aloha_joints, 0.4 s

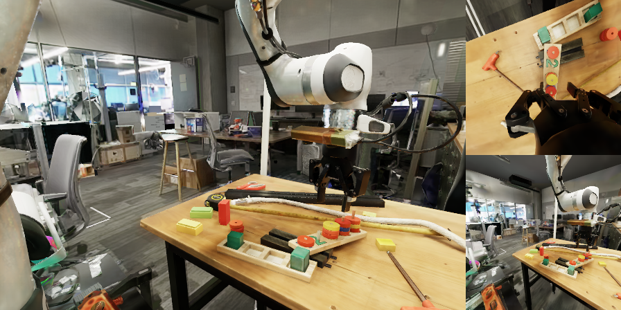R joints -3 26 -1 -111 0 131 3, 590 -43 101, -12 0 -99, 14 99 -2, 58. Camera 68 -311 343, 63 75 -21, 76 -65 -2
[-0.059, 0.455, -0.012, -1.937, 0.003, 2.280, 0.059, 0.72]

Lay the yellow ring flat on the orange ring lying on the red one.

[-0.056, 0.469, -0.009, -1.913, 0.014, 2.286, 0.074, 0.72]
